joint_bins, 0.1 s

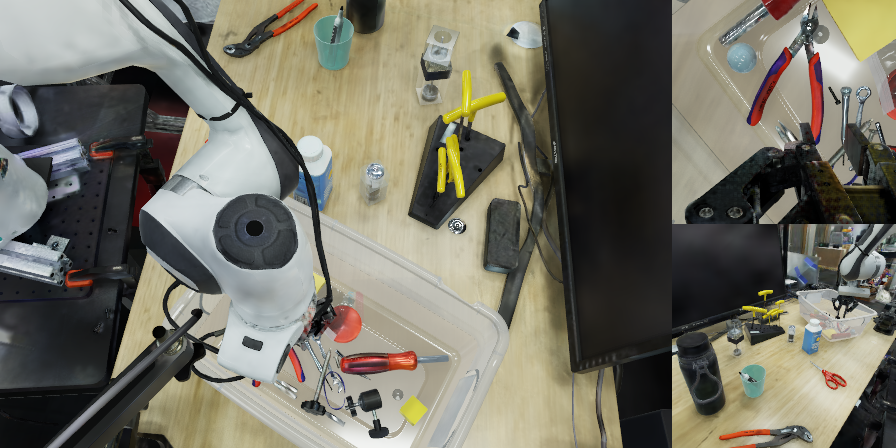R joints -11 22 -18 -130 13 152 28, 466 -281 77, 0 -4 -100, 93 36 -1, 29. Camera 517 -466 815, 3 45 -89, 100 -6 0

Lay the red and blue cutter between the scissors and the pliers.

125 133 131 129 131 132 124 82
